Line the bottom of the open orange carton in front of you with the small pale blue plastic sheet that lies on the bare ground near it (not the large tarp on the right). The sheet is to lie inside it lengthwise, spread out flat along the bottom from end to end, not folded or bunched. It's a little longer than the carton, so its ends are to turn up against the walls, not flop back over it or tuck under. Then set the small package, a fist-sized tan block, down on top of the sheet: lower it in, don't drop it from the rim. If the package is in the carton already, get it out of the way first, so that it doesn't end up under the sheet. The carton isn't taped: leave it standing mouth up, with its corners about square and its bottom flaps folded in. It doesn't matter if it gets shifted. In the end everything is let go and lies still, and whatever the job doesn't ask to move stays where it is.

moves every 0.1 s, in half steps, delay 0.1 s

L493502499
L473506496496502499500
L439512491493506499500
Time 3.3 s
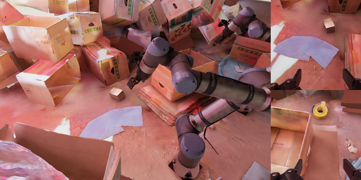C538 R669635577472589535576499565088 L504634433472588538576496565087

L399522486487508496500
L358536480482512496500
L319558475477516495500
L284584470474520492500
L259612465470524491500
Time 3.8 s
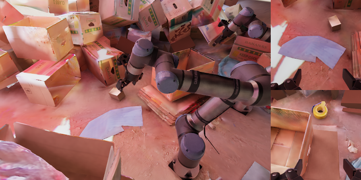C538 R669635577472589535576499565088 L488638431475591533579499562087

L307596472477520492500
L297622468476522491500
L290650467474522489500
L333626472479518490500
L318658469476522491500
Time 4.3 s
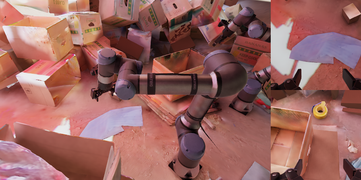C538 R669635577472589535576499565088 L456654426483596523585503552087

L313688466474524489500
L352656474479520490500
L348686470479522488500
L352706469479524488500
L385668475484518490500
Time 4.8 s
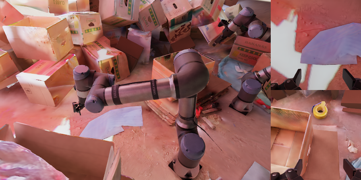C538 R669635577472589535576499565088 L431679422490599512591504542087

L388686472483520489500
L399690472483520489500
L408690472483520489500
L422676474486518489500
L442638480489514492500
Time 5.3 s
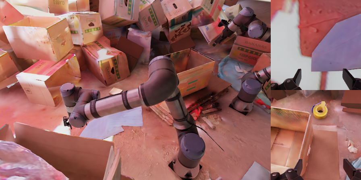C538 R669635577472589535576499565088 L414707417497600504595501532087

L463594486493508496500
L480556492497506497500
L490530496
L494514497
L496508499
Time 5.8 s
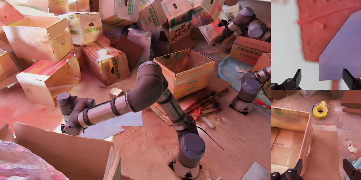C538 R669635577472589535576499565088 L408721416500600501596500527087

L497504497
hold
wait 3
R493498499
R473490499497502500500
R439478497493504502500
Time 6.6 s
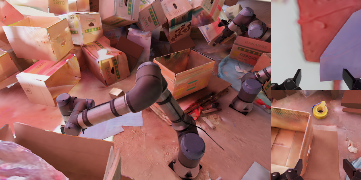C538 R669635577472589535576499565088 L408721415500600501596500527087

R398464493487508502500
R354452484482512502500
R310444472479516502500
R269442454475518500500
R233446431473522499500
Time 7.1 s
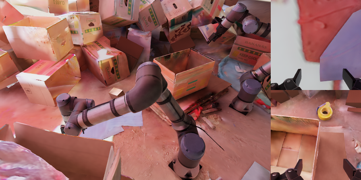C538 R653629575472591530579504561088 L408721415500600501596500527087

R284460439479518499500
R264468416479520496500
R245480390479522493500
R295486405483516495500
R269498374481520493500
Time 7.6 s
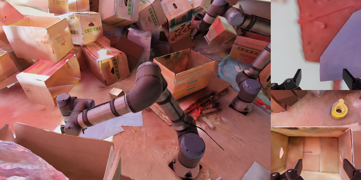C538 R617623565476595522585510552088 L408721415500600501596500527087

R254510340483522492500
R302512365487518493500
R285526331487522490500
R345522370490516493500
R327536336491518492500
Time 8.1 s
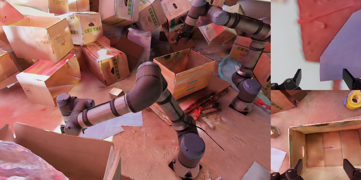C538 R584624545482597516590510542088 L408721415500600501596500527087

R320550304490520490500
R356544336494516492500
R352556310494518492500
R361564299496520490500
R394552339497516492500
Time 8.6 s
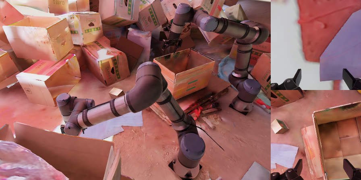C538 R560630519488598513594508533088 L408721415500600501596500527087

R402558331497516492500
R417558339498514493500
R428556350498512493500
R446546378500510494500
R465532416500508497500
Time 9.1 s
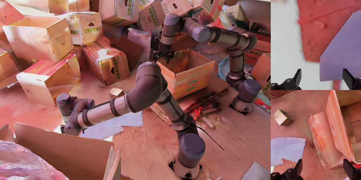C538 R545639495493599513597504525088 L408721415500600501596500527087

R479520449
R488512472
R494506486
R496504493
hold
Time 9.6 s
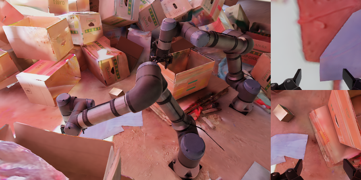C538 R542642486494599513597503522088 L408721415500600501596500527087

hold
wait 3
R483530497499502499500
R435616487494508497500
R381736477487518496500
R391722478487516496500
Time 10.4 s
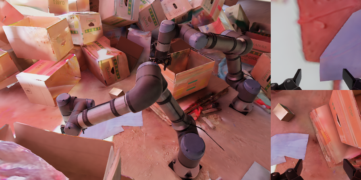C538 R539647485494599512598503521088 L408721415500600501596500527087

R367814477483524495500
R404748485487518496500
R398814488486522495500
R429742493489518495500
R435774498486520495500
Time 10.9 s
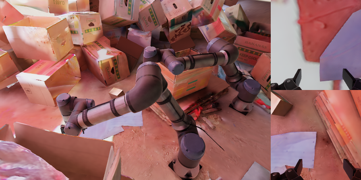C538 R521687482498600506599502511088 L408721415500600501596500527087

R458704501490516496500
R468684502491514497500
R480626503494510497500
R489580503496506499500
R494546503
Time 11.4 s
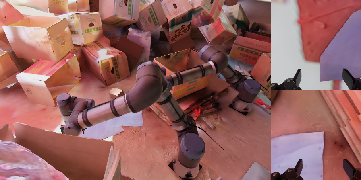C538 R514717481500600501600500503088 L408721415500600501596500527087

R499524501
R500512503
R501506501
R501504501
hold
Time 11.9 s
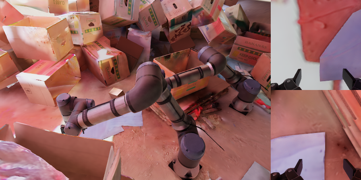C538 R514721482500600500600500502088 L408721415500600501596500527087

hold
hold
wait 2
R500504500500500500490 L501506499500498500490
R501508499500500500490 L503510497500498500490
R504514499500498500469 L506516497500498500469
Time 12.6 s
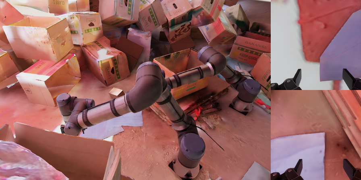C538 R514722482500600500600500502088 L408721415500600501596500527087

R504518499500498500469 L507520496499498499469
R506520497500498500474 L508522494499498499473
R504520496500498500479 L507522493499498499479
R503516497500500500487 L506518494500500500486
R501516496500500500485 L504518496500500500485
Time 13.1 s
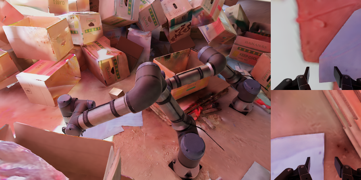C538 R514724482500600500600500502057 L409724415500600500596500528056

R503516494500500500485 L504516496500500500484
R503514494500500500485 L504516496500500500484
R503514494 L504516496
R503514494500498500492 L504514496500500500491
R501512496 L504514496
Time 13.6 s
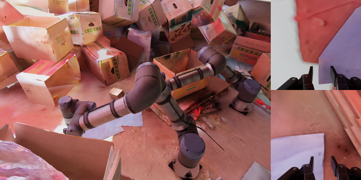C538 R515726482500600500600500502042 L409726414500600500596500528041

R501510496 L503512497
R501510496 L503510497
R501510496 L503510497
R501510496 L500510497
R500510497 L500510497
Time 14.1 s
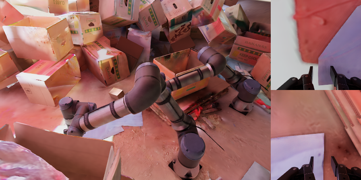C538 R515728482500600500600500503042 L410727414500600500596500528041

R500508497 L500510497
R500508497 L501510499
R500508497 L501510499
R500508497 L501508499
R500508497 L501510499
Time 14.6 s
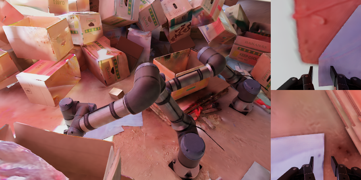C538 R515729482500600500600500503042 L410729414500600500596500528041

R500508497 L501510499
R500508497 L501510499
R500508497 L501510499
R500506497500500500460 L501508499500498500460
R500504497500500500460 L501506499500498500460
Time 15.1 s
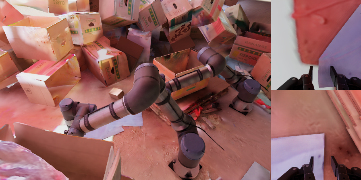C538 R515730482500600500600500503042 L410730414500600500596500528041

R500504497500500500460 L501504499500498500460
R500502497
R500502497500500500468 L501502499499500499468
R500500497500500500483 L501502499499500499483
R500500497500500500492 L501502499499500499492
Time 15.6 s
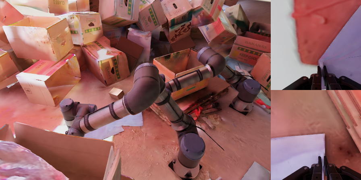C538 R515730481500600500600500503009 L410730414500600500596500528008

R500500497500500500492 L500500500500500500492
R499500499500500500492 L499498501500500500492
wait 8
R501494501503500500492 L501494499
R501488501504500501492 L503488500
R501472501511498505492 L508468500497500497492
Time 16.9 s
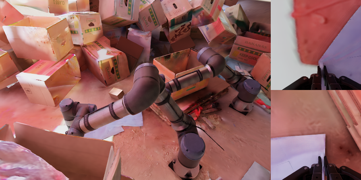C538 R515731481500600500600500503009 L410730414500600500596500528008

R500454500517496508492 L514448503496498496492
R500430506523490511492 L530420504494494494492
R499412510527486515492 L544398506493492493492
R500394517529478516492 L567382512493488490492
R502384521530474518492 L585370516494484486492
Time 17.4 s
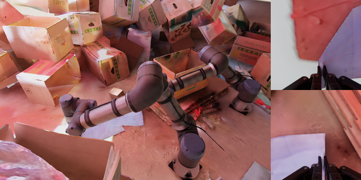C538 R515724482496600509600504506009 L413722415503600498595498530008

R503376525527472518492 L604364522494482486492
R509372528524470515492 L615362528497482486492
R507402521517478511492 L592394522497486489492
R516400527514480508492 L597396529498488490492
R522398529511482505492 L598396537498488493492
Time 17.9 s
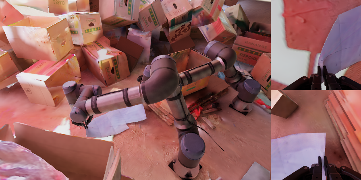C538 R515707486486597520597510521009 L427703418510599496592492538008

R536384540510484504492 L603382546499490496492
R549372550509486503492 L607372556499492499492
R563362561506492500492 L604362565496494501492
R553392551503496500492 L579392551
R562388557 L574388555496498504492
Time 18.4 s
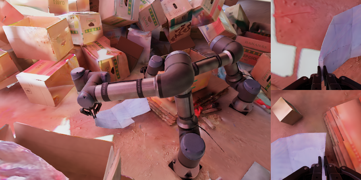C538 R521690491482596524595510528009 L442686425512599496590491542008

R566384561503500497492 L572382558497500506492
R575372569 L576370565497500509492
R583360575501502496492 L582360571497500509492
R566390561 L565390554497500506492
R569388561501502496492 L567386557497500506492
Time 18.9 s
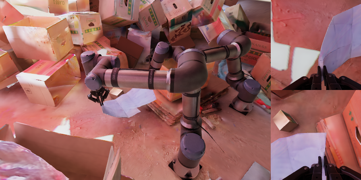C538 R531672500484596525595509529009 L453668435510599494590494543008

R570382562 L569382558496502507492
R576370568501500496492 L576370565497502509492
R583358575 L583360572496502510492
R565388560 L566390555497500509492
R568386562501502496492 L567386557496500507492
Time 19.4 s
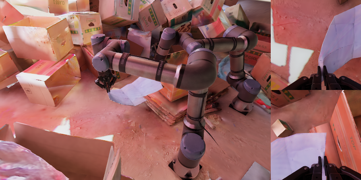C538 R541654510486596525596506528009 L464650444506600493591497542008

R570382562 L569382558496500507492
R578370569 L576370565496500507492
R583360575501502496492 L582360571497500509492
R566390558 L566390555497500506492
R567386560 L567390557497500506492
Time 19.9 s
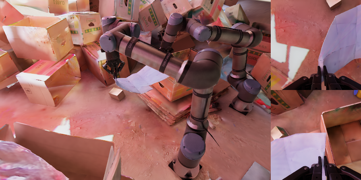C538 R552636520488596526596504528009 L475632454503600491591502542008

R576394562501502496492 L575398561497502506492
R589392572 L587396568496502507492
R583412564 L580416561497502506492
R574436555 L572440550497500506492
R562458543500500497492 L559460540
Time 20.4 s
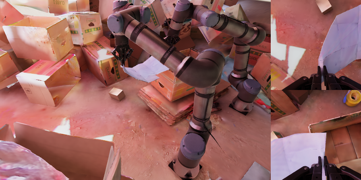C538 R563621529490596527596502527009 L486617463499599489591505542008

R552472536 L550476532
R547482532 L544482529
R546486530 L541486526
R544486529501502499492 L540488525499500501492
R534490522 L531490519
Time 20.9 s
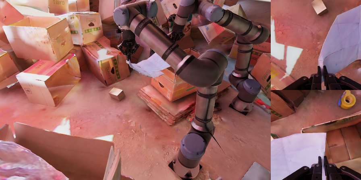C538 R571617535491596527596501527009 L494613469498599489591506542008

R534492522 L531494519
R536496523 L533496521500500503492
R540498525501500499492 L536498521
R541498526 L539498523
R543498528 L541498523499500504492
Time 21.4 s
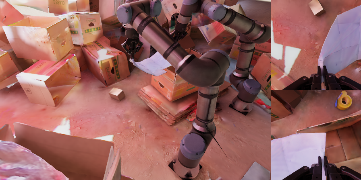C538 R576616538492596527596500526009 L499612472498599489591507542008

R543498528500500497492 L541498523
R543498528 L541498523
R540498525 L539500521
R543498525 L539500521
R543498525 L540500522
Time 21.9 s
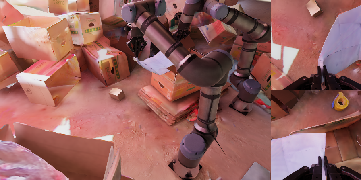C538 R582616542493596527596499527009 L505612476496599488590508542008

R544500526501502499492 L540500522
R544500526 L541498523
R544500526 L541498523499500501492
R543498528 L543498525
R543498528 L543500525
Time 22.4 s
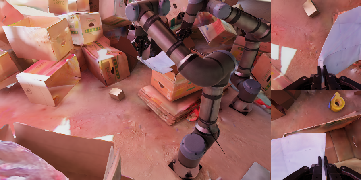C538 R588616545494596528597498526009 L511612479496599488590509542008

R540498525501500499492 L539500523
R541498526 L539500523499500501492
R541498526 L539500523
R543498528 L539500523497500503492
R543500528500502497492 L541500523
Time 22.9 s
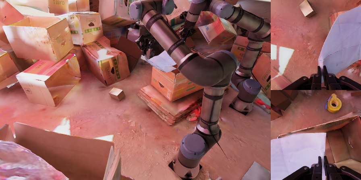C538 R594616549495596528597498526009 L517612483495599488590509542008

R543500528 L541498523
R544500526 L541498523
R546500528 L541498523
R543500525 L537500522500502503492
R543500525 L537500522
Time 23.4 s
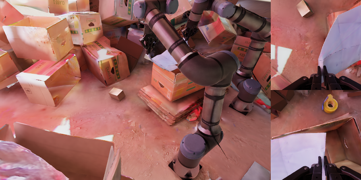C538 R600616553496596528597497525009 L524612487495599487590511542008

R541498523501500499492 L539500523
R543498525 L539500526
R543498525 L539500526
R544500526 L540500525
R546500528501500499492 L540500525499500501492
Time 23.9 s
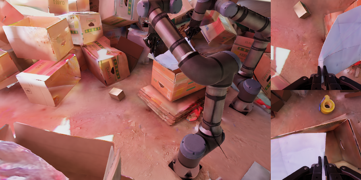C538 R606616556497596528597496525009 L530612490494599487591511541008

R544500529 L543498525
R541500526 L539498523
R540498525500502497492 L539498523
R540498525 L539500523500500503492
R541498526 L539500523
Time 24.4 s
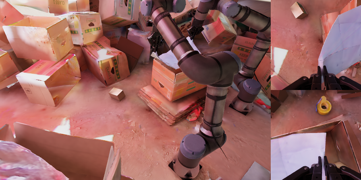C538 R612616560498596529597495525009 L536612494493599486591512541008

R544500526 L540500525
R544500526 L540500525499500504492
R544500526501500499492 L540500525
R544500526 L540500525
R541500523 L539500523
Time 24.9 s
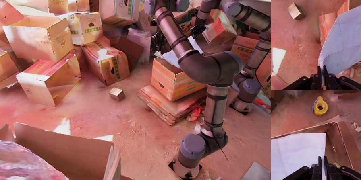C538 R619615564499596529597494525009 L542612498492599486590513541008

R543500525 L539500523
R543500525501500499492 L539500523
R543500525 L539498523
R543500528 L540498525
R543498528500502497492 L541500523
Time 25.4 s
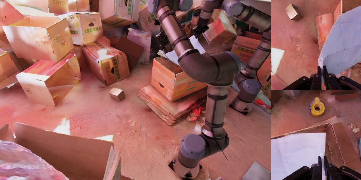C538 R625616567499596529597493525009 L548612501491599486590514541008

R543498528 L543500525499500501492
R544498526 L543500525
R543500525 L539500523
R540500522 L536500523
R536500521 L533500521
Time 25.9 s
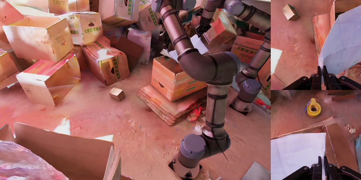C538 R631615571501596529597492524009 L554612505491599486590514541008

R534500519501500499492 L530500518
R530500518 L529500516499500501492
R529500516 L524500515
R526500517 L523500514
R523500514 L519500512
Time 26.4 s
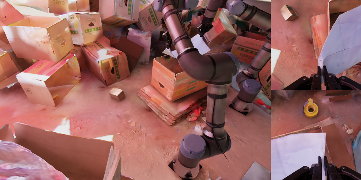C538 R635615574501596529597491524009 L559612508490598485590515541008

R521500512 L517500511
R520500511 L516500510
R519500510 L514498508
R516500510 L513498510500500503492
R514500508 L511500508
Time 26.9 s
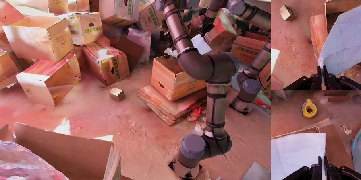C538 R638615576501596529597491524009 L562612510490598485590515540008

R513500507 L509500506
R511500505 L509500506
R511500505 L507500504
R509500506 L507500504
R509500506501502499492 L506500506
